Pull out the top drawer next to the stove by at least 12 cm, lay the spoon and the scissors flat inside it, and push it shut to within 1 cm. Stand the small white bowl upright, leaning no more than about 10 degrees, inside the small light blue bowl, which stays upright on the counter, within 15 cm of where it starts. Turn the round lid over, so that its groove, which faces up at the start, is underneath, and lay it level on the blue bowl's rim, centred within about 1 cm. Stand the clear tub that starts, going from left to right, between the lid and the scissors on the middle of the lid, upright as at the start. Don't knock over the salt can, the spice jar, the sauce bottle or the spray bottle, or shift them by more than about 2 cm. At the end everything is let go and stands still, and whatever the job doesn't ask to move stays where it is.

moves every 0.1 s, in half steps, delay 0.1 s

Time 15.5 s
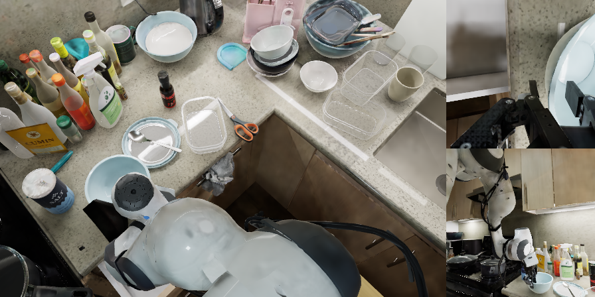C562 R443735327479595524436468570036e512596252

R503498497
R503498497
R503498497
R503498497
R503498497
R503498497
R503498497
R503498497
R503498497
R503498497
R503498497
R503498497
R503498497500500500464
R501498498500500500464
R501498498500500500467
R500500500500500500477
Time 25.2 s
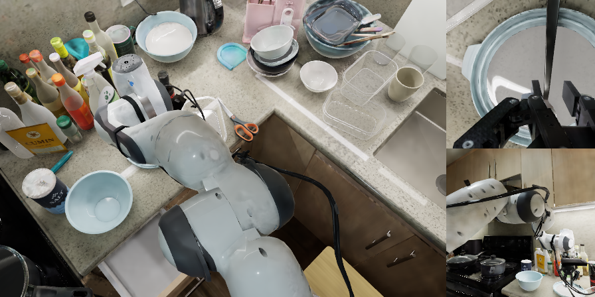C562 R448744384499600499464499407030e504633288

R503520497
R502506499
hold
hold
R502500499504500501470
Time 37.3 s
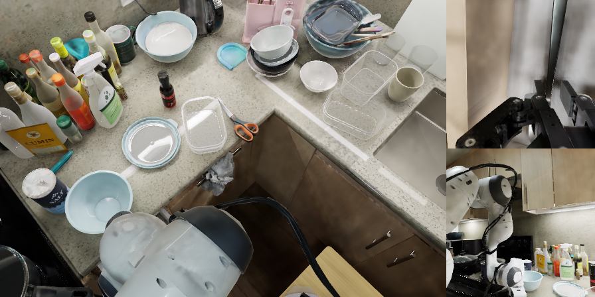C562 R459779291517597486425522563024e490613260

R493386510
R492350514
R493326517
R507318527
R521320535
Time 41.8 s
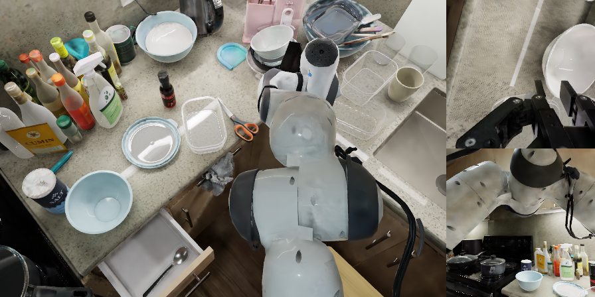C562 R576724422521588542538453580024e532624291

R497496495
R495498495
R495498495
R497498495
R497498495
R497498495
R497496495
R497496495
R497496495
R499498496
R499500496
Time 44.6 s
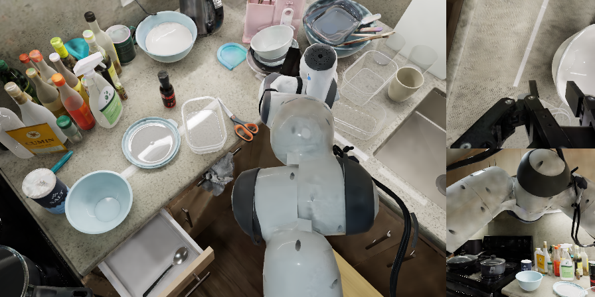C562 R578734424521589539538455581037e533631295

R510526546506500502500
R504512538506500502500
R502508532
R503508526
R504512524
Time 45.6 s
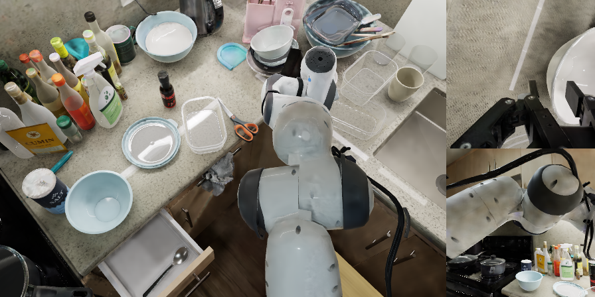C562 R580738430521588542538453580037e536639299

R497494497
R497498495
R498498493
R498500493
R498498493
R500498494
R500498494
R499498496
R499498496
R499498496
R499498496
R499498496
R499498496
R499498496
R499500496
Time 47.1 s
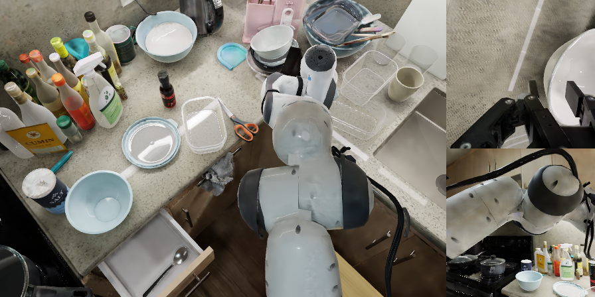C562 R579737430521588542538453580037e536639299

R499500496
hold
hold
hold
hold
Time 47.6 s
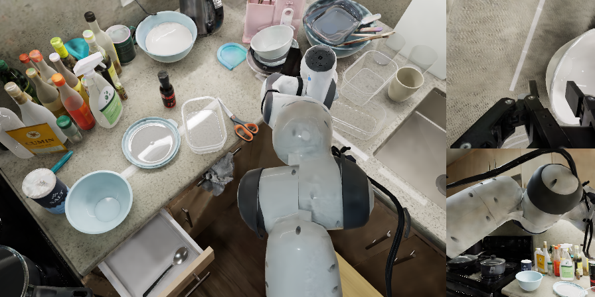C562 R579738429521589541538454580037e536639298

hold
hold
R501500502500500500464
R501500502500500500464
R501500502500500500466
R501500502500500500476
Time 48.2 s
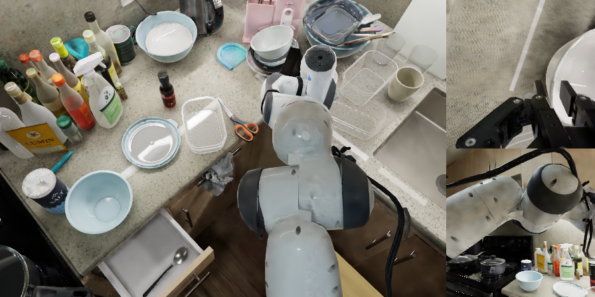C562 R579738429521589541538454580019e536639298

R501500502500500500486
R501500502500500500495
R501480502
R501460502
R501420502
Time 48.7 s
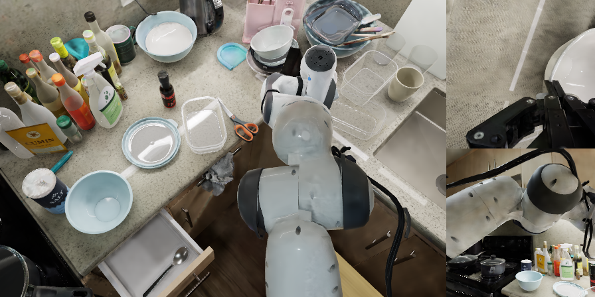C562 R579737429520589541538454580003e535637298

R501386502
R493364494
R484358483
R457384461499494496497
R436414441497488495497
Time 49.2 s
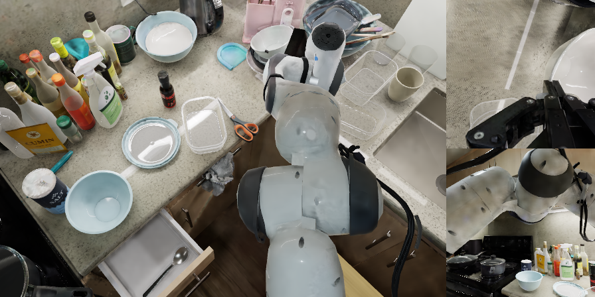C562 R577715430519588543538453580003e534627293

R403450415497482497497
R383472397495478496497
R370480385497474497497
R366480378499472496497
R366478376501472496497
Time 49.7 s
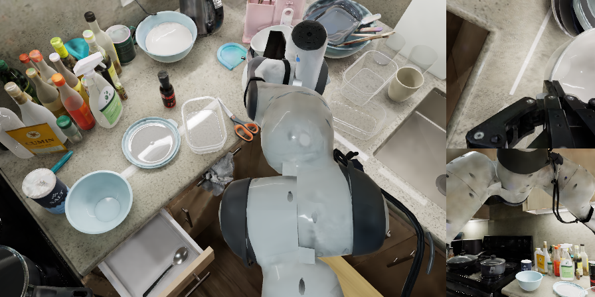C562 R554711415513590541526457587003e527612280

R369474374503472497497
R370472377503474497497
R372470379502474499497
R372470384504476499497
R373468388504476499497
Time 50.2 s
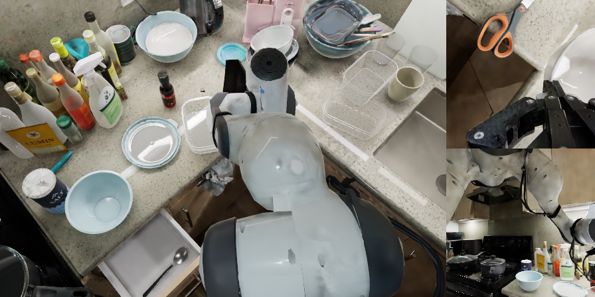C562 R526710393506591540508460591003e523600264

R374468392506478502497
R374468394506478502497
R373470398506478502497
R372470400505478504497
R371470404505478504497
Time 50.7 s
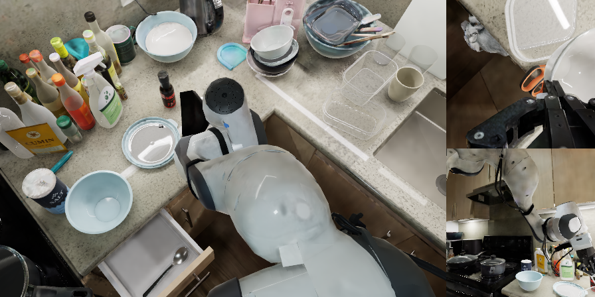C562 R499708372500592538491462592003e525593250

R368470405505478504497
R366470407505478504497
R364472408505478505497
R365472409503478505497
R367474409501478502497
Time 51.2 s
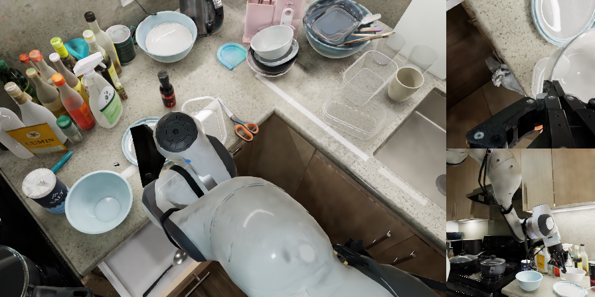C562 R472707351492593537474462589003e527589241

R367474411501480502497
R366474413501480502497
R364474413501480502497
R364474415502480501497
R372476423502480501497
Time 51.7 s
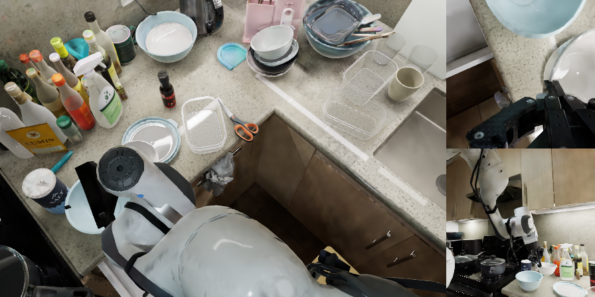C562 R446706330485593533459464584003e525589236

R376474432502482501497
R396480455503488503497
R412490472503492503497
R437518495
R456542511
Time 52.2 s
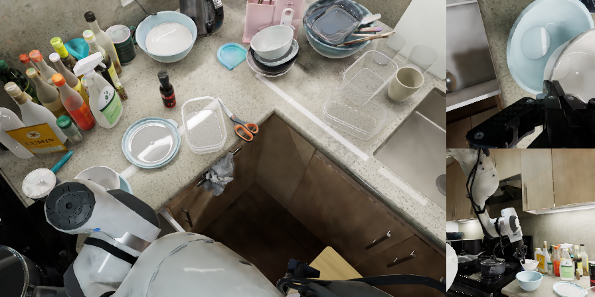C562 R429705315481594530448465578003e522589235

R466546524503504503497
R471542531505506504497
R473524532505506505497
R473506532505506505497
R474492534507504506497
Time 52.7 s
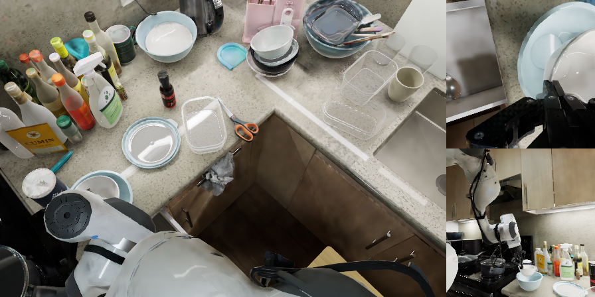C562 R428714314483594528447467578003e517590237

R474486534506504508497
R474486532506504508497
R474488532507504506497
R480492528505506505497
R488498522
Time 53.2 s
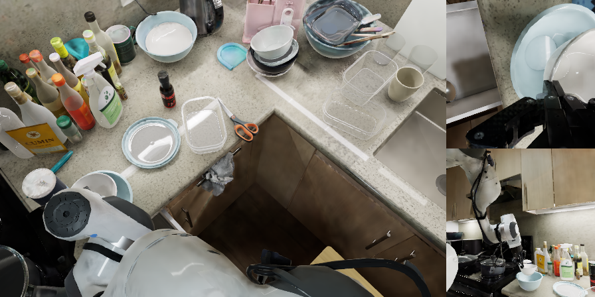C562 R426712316481593531449464578003e516591238

R494502513
R498502506
hold
hold
R503496497
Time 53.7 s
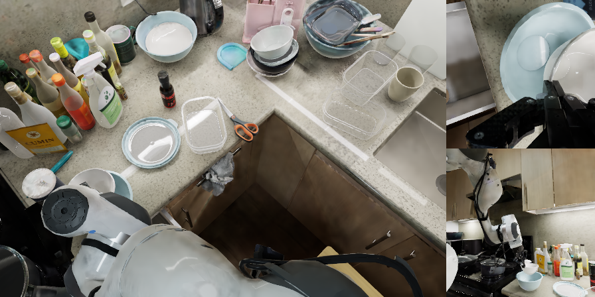C562 R425713318481593532451463579003e515592239

R503496497
R503498497
R503498497
R503498497
R503498497
R503498497
R503498497
R503498497
R503498497
R503498497
R503498497
R503500497
R503500497
R503502497
hold
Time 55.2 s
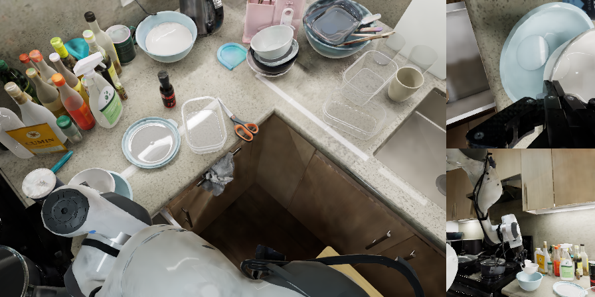C562 R425713318481593532451463579003e515591239

hold
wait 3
R498518499
R498538499
R498566501502498501497
R495590505
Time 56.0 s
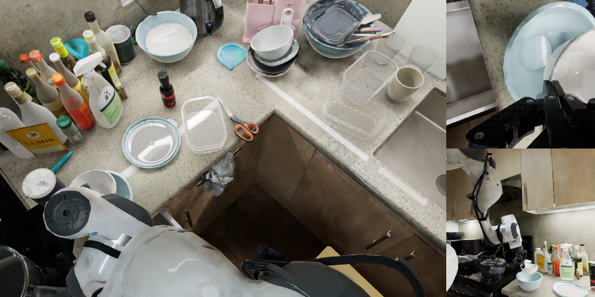C562 R426715317481593532450463578003e513592240

R492604506
R490610508502502501497
R487592509
R487572509
R487544511
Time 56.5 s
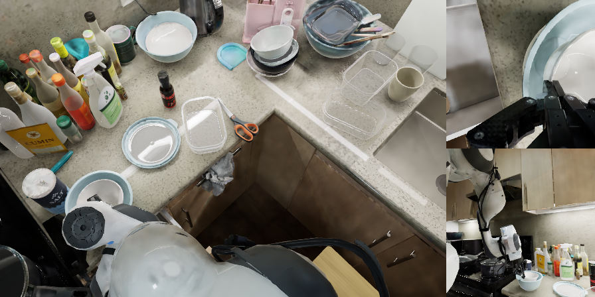C562 R427731316481593532449463577003e506596244

R484522514
R483510516
R483506516
R486508515
R488508513
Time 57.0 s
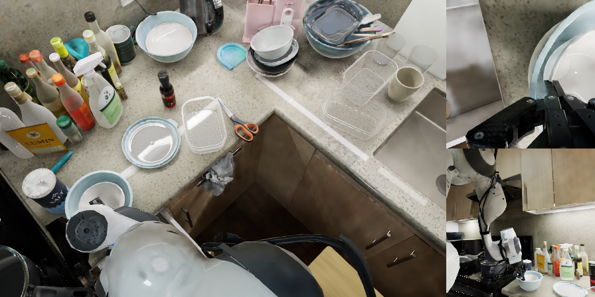C562 R426733317481593532449462578003e503598245

R489510511
R492510508
R495506505
R497504503
hold
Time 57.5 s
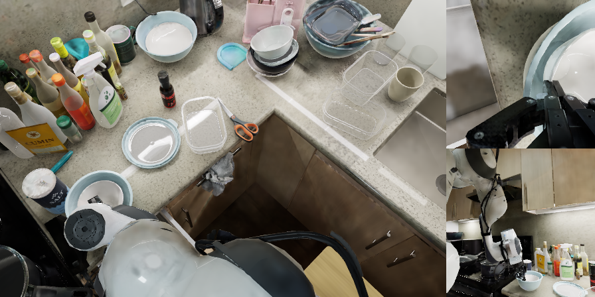C562 R425734318481592533450462578003e502599246

hold
R502496499
R502496499
R503496497
R503496497
R503496497
R503496497
R503496497
R503496497
R503496497
R503498497
R503498497
R503500497
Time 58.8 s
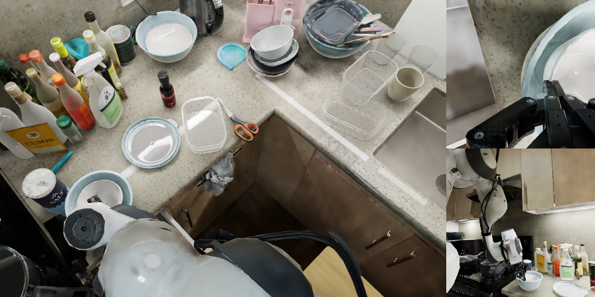C562 R424734319480592533450461578003e501599246

R505500497
R505502497
R503502497
hold
hold
hold
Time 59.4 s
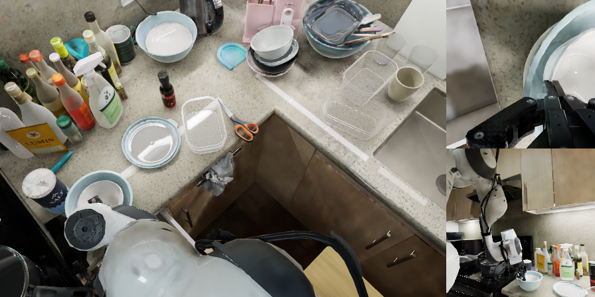C562 R425734318481592533450462578003e502599246

hold
R500500500500500500514
R500498500500500500510
R499500502500500500509
hold
R506488493
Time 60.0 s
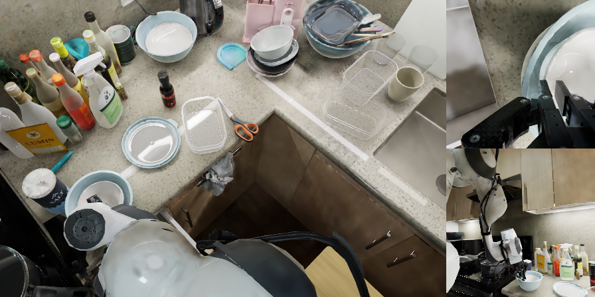C562 R425733318480592533450461578013e503598246

R510470486
R514442481
R519418476
R522406481
R523406484
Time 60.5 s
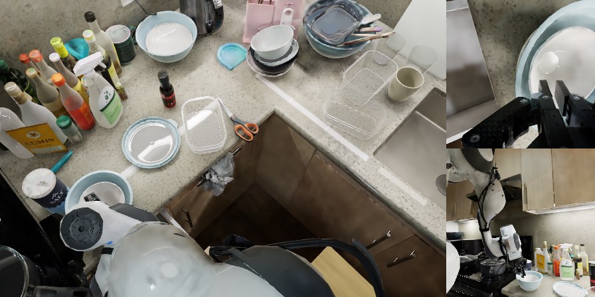C562 R425724317479592534451460577013e508595243

R532434505493496494500
R539462523490492491500
R554496559485488487500
R565518588481486484500
R573532618478482481500
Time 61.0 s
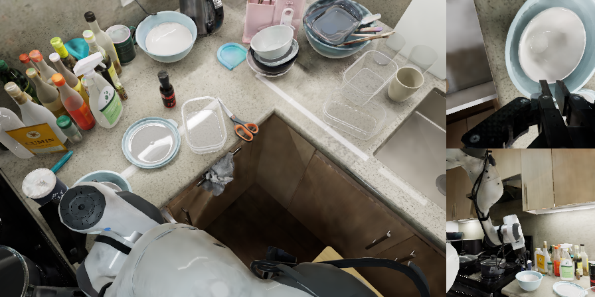C562 R432714322482593530447464577013e516591240

R572538638476480481500
R567546649474478480500
R563550654472476480500
R555554652472476480500
R550556651472476482500
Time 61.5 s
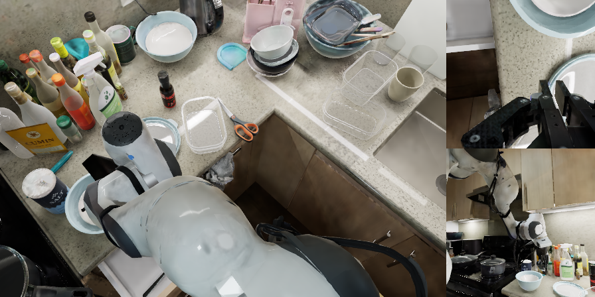C562 R454718349493599515434484574013e513596251

R536554632475480485500
R524550617476482489500
R506544585481486493500
R494536560484488498500
R482530534487492501500
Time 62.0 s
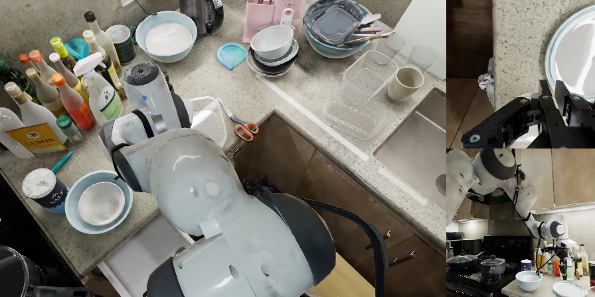C562 R465722367502600505428498569013e507605265

R477524516489494503500
R475520508491496504500
R476518504493498504500
R477518502492498506500
R479518500492498506500
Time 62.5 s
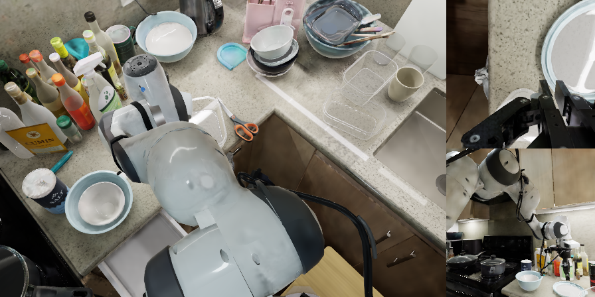C562 R464724370503600503426500568013e506609268

R485518502493498504500
R491514504
R495508503
hold
hold
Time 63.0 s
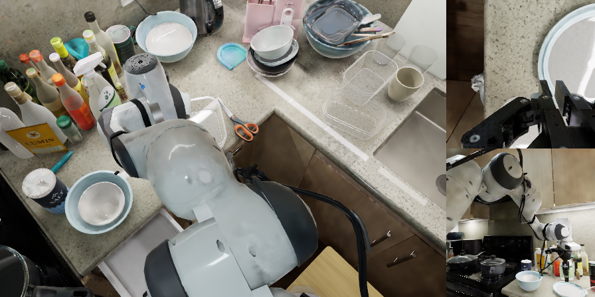C562 R462726371501600500426501567013e505611271

R501494498
R501494496
R503496497
R503498497
R503498497
R503498497
R503498497
R503498497
R503498497
R503498497
R503498497
R503498497
R503498497
R503500497
R503500497
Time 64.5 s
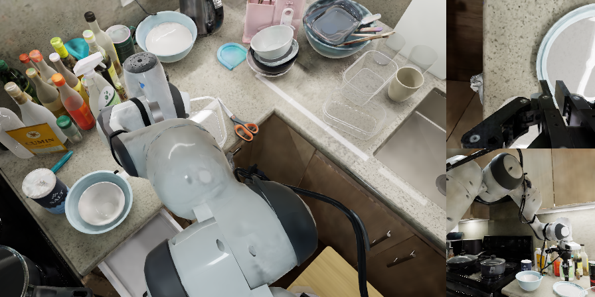C562 R462726371501600500426501567013e505611271

hold
hold
hold
hold
hold
R499518502502500501521
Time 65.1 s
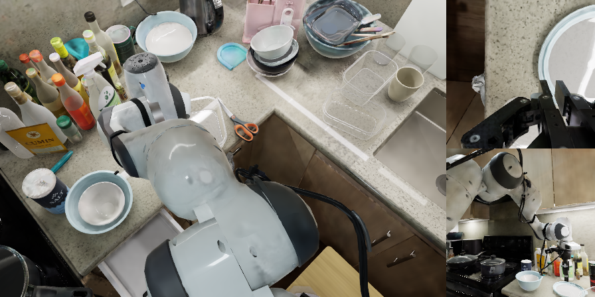C562 R462726370501600500426501567013e505611271

R499538502502500501521
R498570501502500501518
R494598507502500501509
R491614510
R487618511
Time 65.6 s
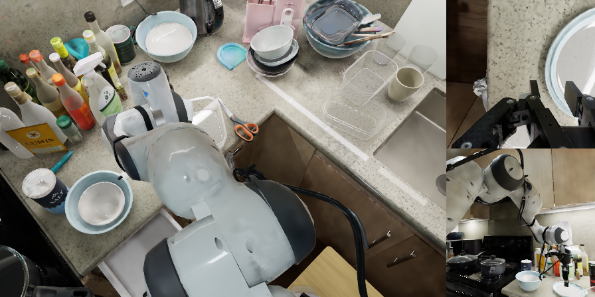C562 R464735369502600499426502567034e504613272

R486596515
R486570515
R487540517
R486520519
R484510519
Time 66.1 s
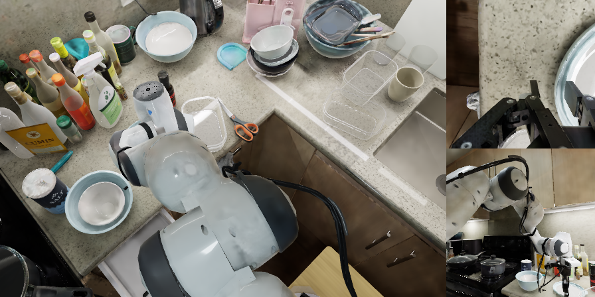C562 R464747368503600499426503567034e501618276

R484510519
R487510517
R490510514
R495510509
R496506505
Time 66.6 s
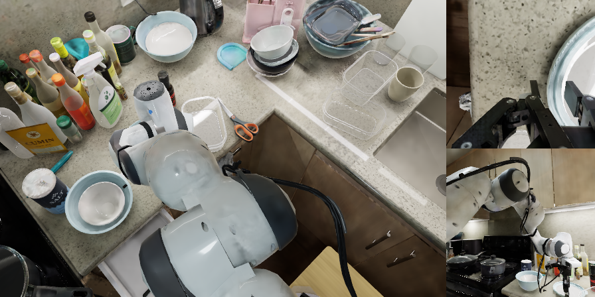C562 R462748370501600500426501567034e501619277

hold
hold
hold
R501496496
R503498497
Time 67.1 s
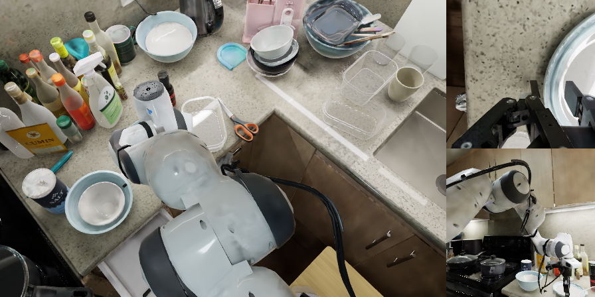C562 R462749371501600500426500567034e501620277

R503498497
R503498497
R503498497
R503498497
R503498497
R503498497
R501498496
R501498496
R501498496
R501498496
R501498496
R501498496
R501498496500500500466
R501498496500500500466
R501498496500500500469
R501498496500500500479
R501498496500500500487
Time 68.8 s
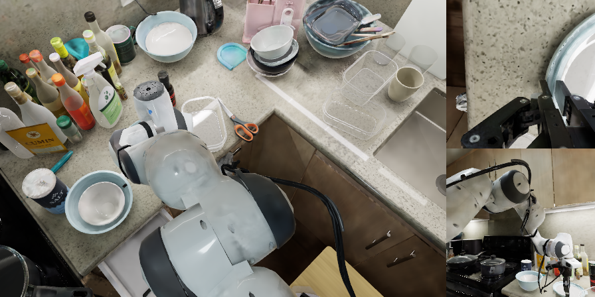C562 R462748370501600500426500567013e501620277

R501498498500500500487
R500498500500500500487
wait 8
R498496493500506500490
R496490484500510500490
R491492458500530500490
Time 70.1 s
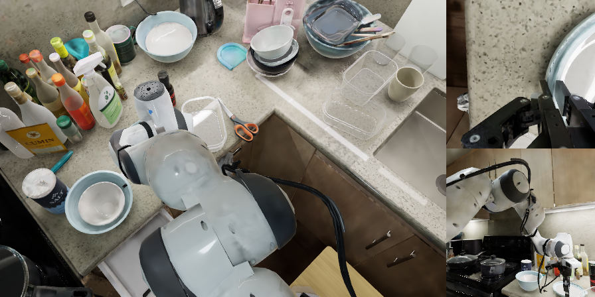C562 R462748370500600500426500567013e501619277

R487492436501546498490
R484496415502560499490
R482496406503568497490
R486496409504566499490
R492496417504562499490
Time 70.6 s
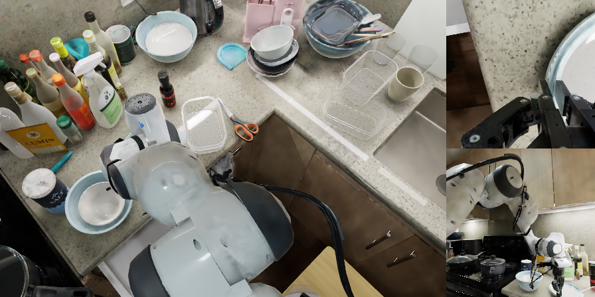C562 R457748358501600499449502586013e499615271

R501496428504560499490
R507494436504560499490
R509494432502568499490
R507494423504576499490
R504496424504574499490
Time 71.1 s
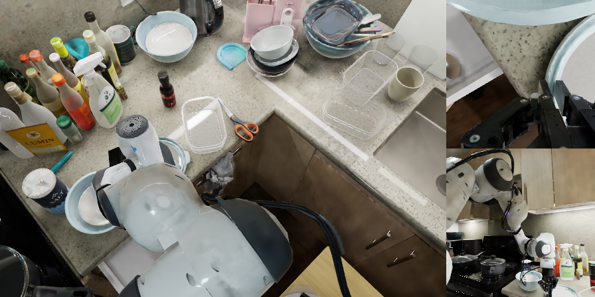C562 R456747343501600498485502599013e497609262

R503496428504568499490
R505500452504550501490
R507504473504534501490
R508504494504520501490
R509504505504514501490
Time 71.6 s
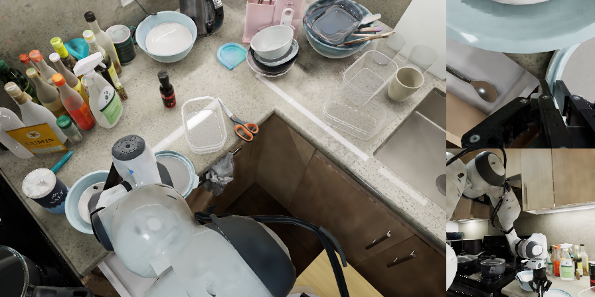C562 R455748331501600498518502598013e497605256

R507502506504510499490
R505502505502506499490
R503502505502506499490
R503502505
R503502505
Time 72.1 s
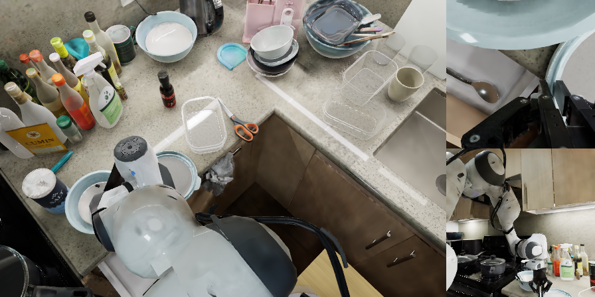C562 R456748331501600498520501598013e497605255

R501502504
R499502504
R498500506
R498500506
R498500506
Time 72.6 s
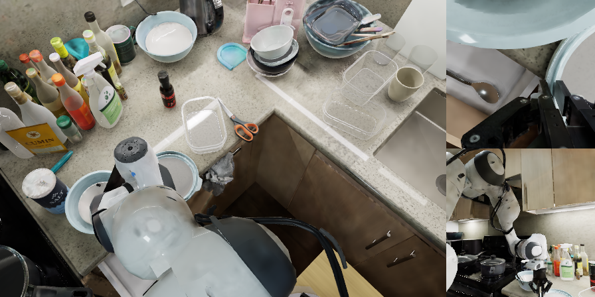C562 R456748332501600499522500598013e497605255

R498500506
R499500504
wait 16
R500500500500500500523
R500500500500500500523
R500500500500500500523
R501500498500500500514
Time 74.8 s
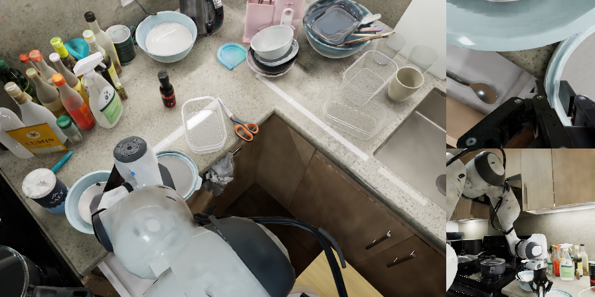C562 R456748332501600500522500598031e497605255

R501480498500500500505
R501458498
R505444497498502501500
R510434492495504503500
R520442487485514510500
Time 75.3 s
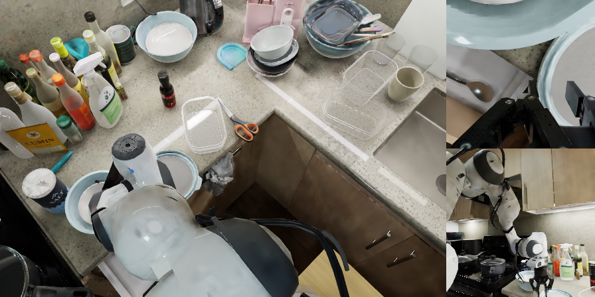C562 R456744334501600501521499598037e499604255

R527452485476522518500
R541466486464538532500
R553474490455546542500
R562476494447554550500
R563474499443558557500
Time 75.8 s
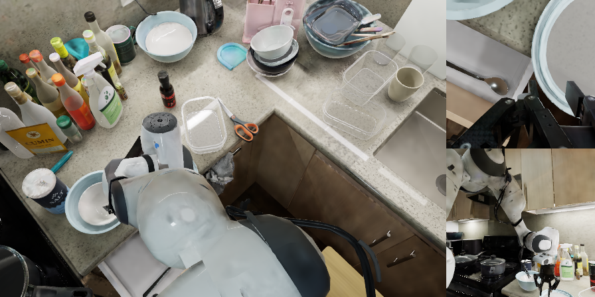C562 R464739334488598486539518590037e505601257

R558472501442562559500
R552474506444562561500
R547482509444562559500
R544488514444562559500
R540500521448564560500
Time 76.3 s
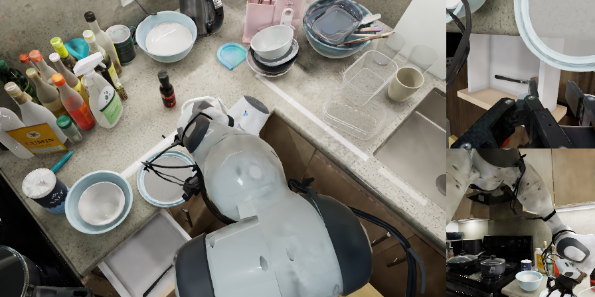C562 R481735334443575466557566549037e518605269

R538508529454564562500
R531522538467566568500
R525530544480568573500
R518540548487570575500
R516548548492570575500
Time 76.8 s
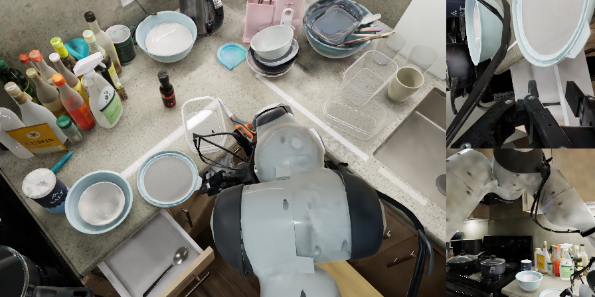C562 R490739339409538485537593510037e528616284

R513544543494564565500
R510538540497556557500
R505520535500542544500
R502506532504532532500
R498494529505520520500
